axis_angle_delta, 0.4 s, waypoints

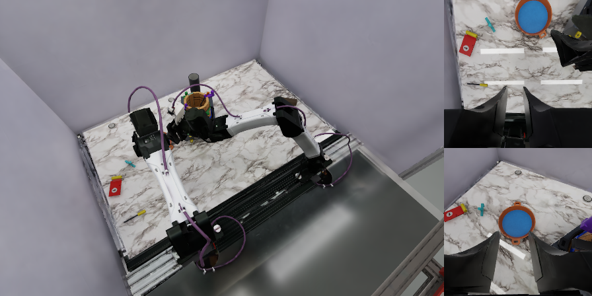R 415 191 178, 80 55 -26, 56 -83 -3, 51. L 298 295 246, 62 4 -79, 4 -100 -3, 27. Camera -183 311 940, 45 -29 -85, -54 -84 0

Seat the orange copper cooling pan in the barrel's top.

right position: -2.1 -0.3 -11.2; rotation: -0.65 0.75 -0.12 15.1; gripper: 5.1
left position: 0.0 0.0 -0.1; rotation: 0.26 0.53 0.80 0.2; gripper: 2.8
